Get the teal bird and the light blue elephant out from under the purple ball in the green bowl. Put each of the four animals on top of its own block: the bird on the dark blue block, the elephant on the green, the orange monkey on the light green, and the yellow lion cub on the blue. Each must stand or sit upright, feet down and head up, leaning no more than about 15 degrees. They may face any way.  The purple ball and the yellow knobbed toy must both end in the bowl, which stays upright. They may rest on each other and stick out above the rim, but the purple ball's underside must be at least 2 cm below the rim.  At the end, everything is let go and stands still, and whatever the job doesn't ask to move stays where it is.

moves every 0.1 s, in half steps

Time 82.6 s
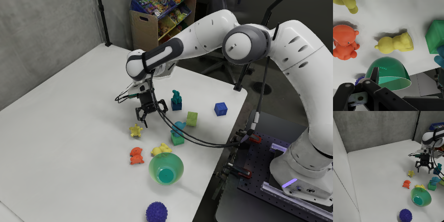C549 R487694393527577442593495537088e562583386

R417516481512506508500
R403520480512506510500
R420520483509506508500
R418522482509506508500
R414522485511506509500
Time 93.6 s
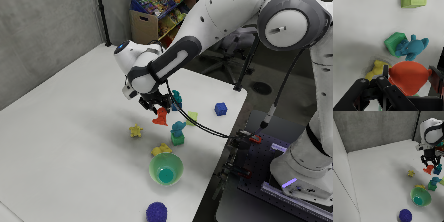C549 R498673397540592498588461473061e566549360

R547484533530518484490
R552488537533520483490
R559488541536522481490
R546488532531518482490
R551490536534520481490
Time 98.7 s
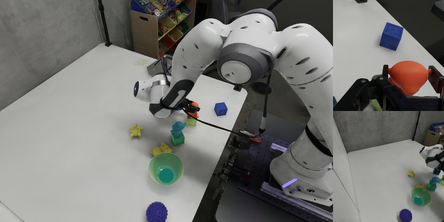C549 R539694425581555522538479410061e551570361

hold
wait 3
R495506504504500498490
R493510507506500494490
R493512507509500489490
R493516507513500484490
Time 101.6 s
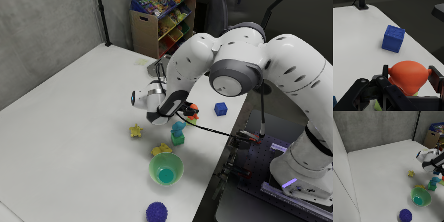C549 R539698425585547525537482409065e547578360

R501500498499500502527
R499502497499500502520
R501502496499500502511
hold
hold
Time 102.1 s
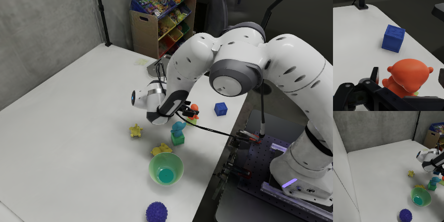C549 R539698425585547525537482409088e547578360

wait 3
R502498497
hold
hold
R483478496
R467458492
R441432485499502504500
R423410478500506507500
R410398455500510512500
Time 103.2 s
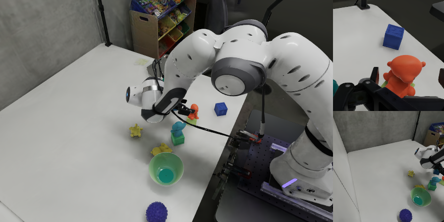C549 R531691423583550525537485408088e547575358

R401398435499512516500
R409418428499512516500
R417440429501512513500
R427458433502512511500
R451476454504510505500
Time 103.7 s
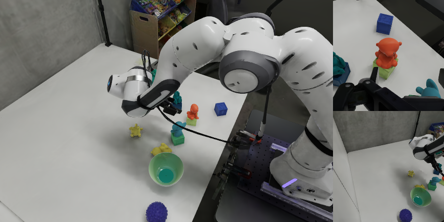C549 R514679410577560521534488407088e549569353

R451486454504510505500
R446488450504512508500
R435488443503514509500
R448488456504512505500
R443490455504510505500
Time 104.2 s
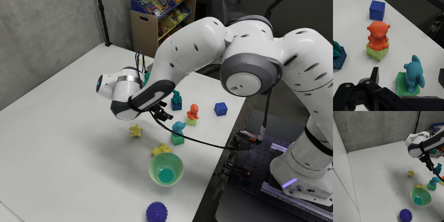C549 R505677400574565518531491405088e548569350

R438496452506512506500
R431502445504512508500
R444502458504510505500
R442508457504510505500
R440512453504512505500
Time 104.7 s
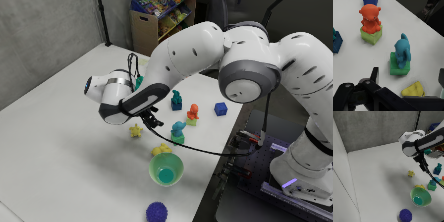C549 R494677391569570516528494404088e546572348

R430516447506514506500
R444514458505510503500
R444524458505510503500
R442534457504510505500
R437544454504512505500
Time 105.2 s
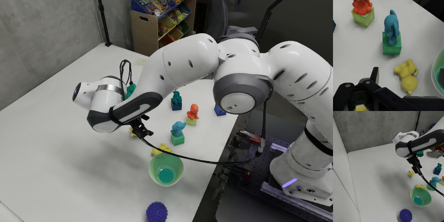C549 R483681381565574514524497403088e543578345

R451536465503510502500
R455548470503510502500
R457560471503508502500
R458566473503510502500
R465558477502508501500
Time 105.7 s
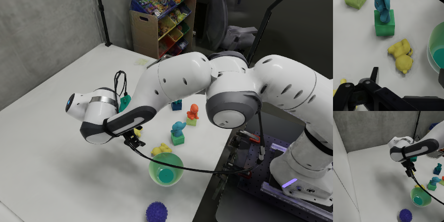C549 R475690374563577513522499402088e539589344

R479556484503508499500
R493550493503506499500
R501542498501506498500
R503536499501506498500
R497530501502506501500
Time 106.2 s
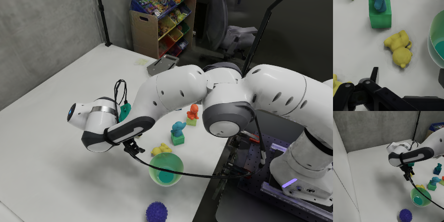C549 R475698372563576512521499402088e538597343

R494528501502506501500
R494528501501506503500
R496528502
R496528502
R499524502
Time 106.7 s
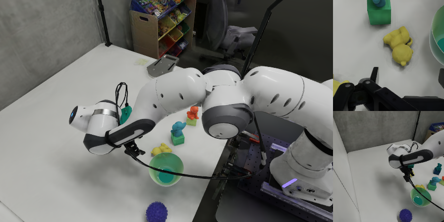C549 R475702372563577512521499402088e538599343

R499520502
R498514503
R498510503
R498508503
R498508503
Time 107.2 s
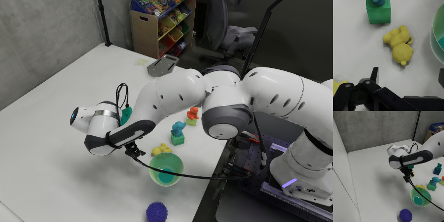C549 R475703371563577512520499402088e538600343

R498508503
R498508503
R498504503
hold
hold
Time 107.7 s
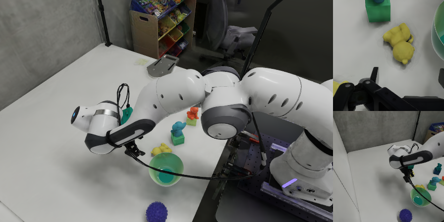C549 R475704372562577511518499402088e538601344

hold
R501496498
R503496499
R504496501
R504498501
R504498501
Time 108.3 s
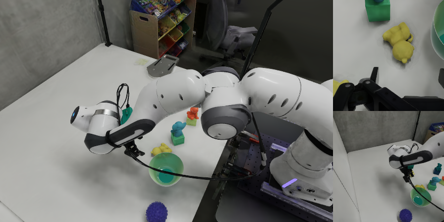C549 R475704372562577511518499402088e538601344

hold
hold
hold
hold
R509510504509508501473
R519522508515516503473
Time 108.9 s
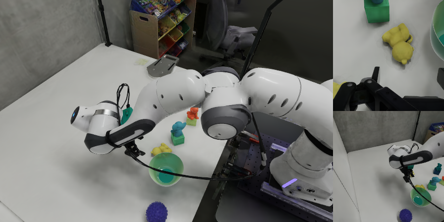C549 R475704372563577510516501401080e538601344

R531532511521522504476
R536540514524524504485
R543542514517518504494
R544538512511510502500
R539532509505504503500
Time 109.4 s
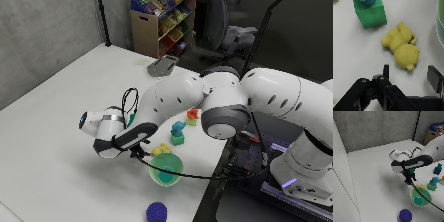C549 R481713374564576511505511401060e538601345

R534518506
R530510505
R527504503
R524502504
R524502504
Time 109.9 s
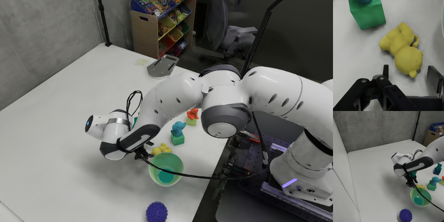C549 R484717374564576511504511401060e538600345

R523504505
R521500504
R521496504
R522492500
R519490500
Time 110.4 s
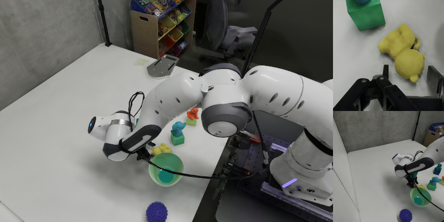C549 R486719374564576511504511401060e538599345

R516488501
R513488502
R511490502
R516490501
R524496499
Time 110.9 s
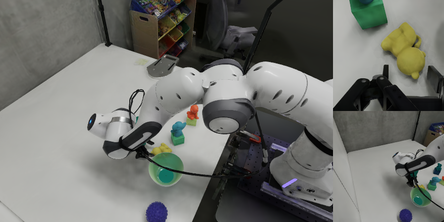C549 R485717375561578512504512401060e539595345

R529506495
R528514494
R519516496
R509512497
R498504499
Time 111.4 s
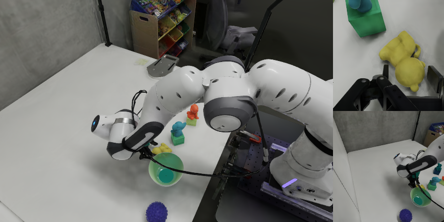C549 R489718374563577512504512401060e539593344

R493502500
R493500500
R493500500
R493500500
R493500500
R494502501
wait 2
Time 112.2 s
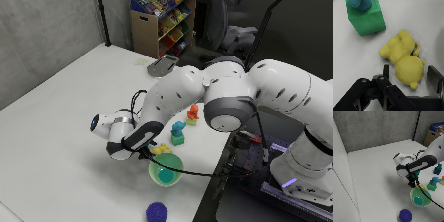C549 R488717374562577512504512401060e539593344

hold
R502504501
hold
hold
hold
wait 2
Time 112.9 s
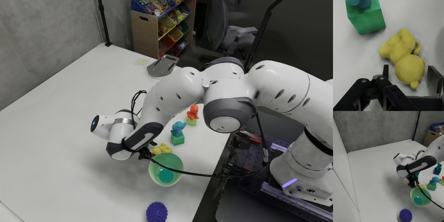C549 R488718374562577512504512401060e539594344

hold
hold
hold
hold
hold
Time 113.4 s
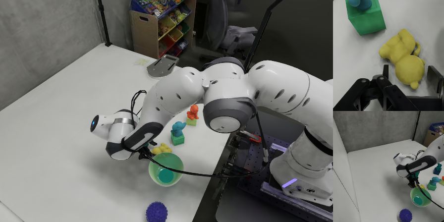C549 R488718374563577512504512401060e539594344

R500500500500500500460
R500500500500500500460
R500500500500500500460
R500500500500500500460
R500500500500500500461
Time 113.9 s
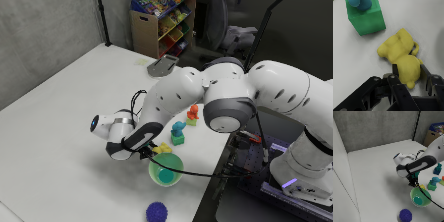C549 R488718374563577512504512401036e539594344

R500500500500500500464
R500500500500500500464
R500500500500500500464
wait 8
R500476500497500501490
R500450500494498501490
R500416500484492502490
R504386501475486502490
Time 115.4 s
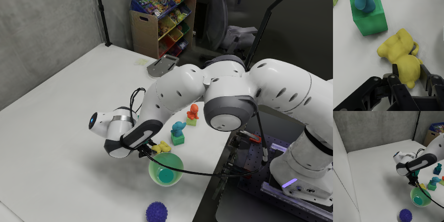C549 R487713375562577511506510401036e540591345

R513354499467484502490
R522336495465484503490
R528326494463482505490
R532324492463482505490
R545330496462480504490
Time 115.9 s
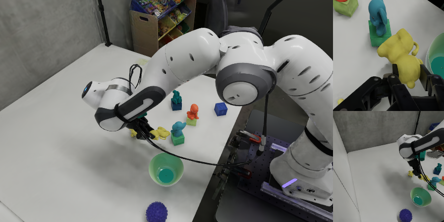C549 R486685378560580502516491402036e546573349

R557338504459478504490
R578360523455476504490
R595378538451474506490
R602410545453474505490
R601436543458476506490
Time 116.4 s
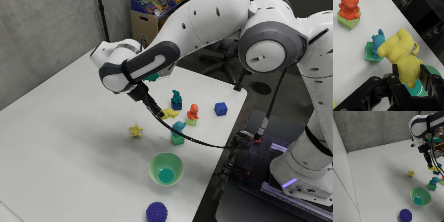C549 R497661387559580489529466411036e557557355

R597452538462478506490
R571472516473484504490
R569476514473484504490
R572478518473482504490
R580476528470482506490
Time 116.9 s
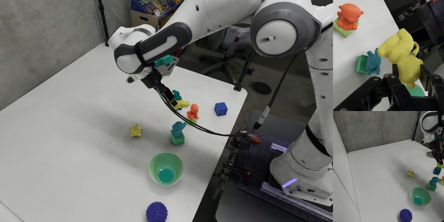C549 R510656395560578480538451422036e564551360

R568480523475486505490
R571480530475486505490
R573482531474484507490
R580484535471482507490
R568486528477486506490
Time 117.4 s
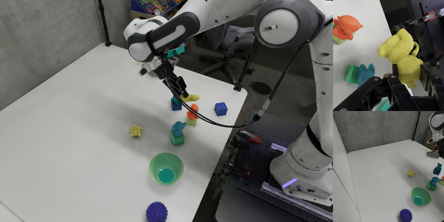C549 R521654404560575472545440434036e569549364

R573488531478486505490
R575490535478484505490
R582490542475480505490
R571492534481484504490
R573494538481482504490
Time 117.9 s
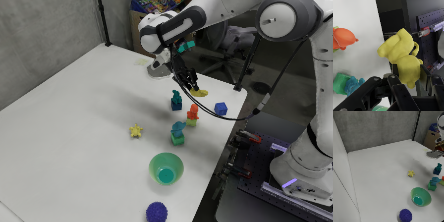C549 R533653413560572465551432447036e572549369

R577494543479480503490
R582496549476478503490
R569498541479482503490
R570504543479482503490
R572510547475480502490
